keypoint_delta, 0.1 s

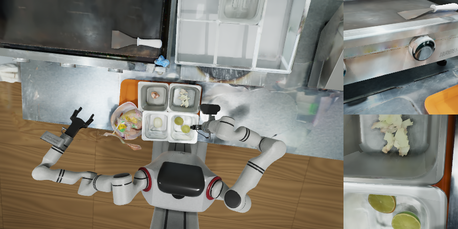R 74 1052 -275, -28 92 -26, 96 27 -7, 46. L -496 956 -183, 40 58 71, 87 0 -49, 63. Camera 1169, -6 98 -19, 100 6 0

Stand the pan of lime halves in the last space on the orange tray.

R521449505500500501510500500 L500500500
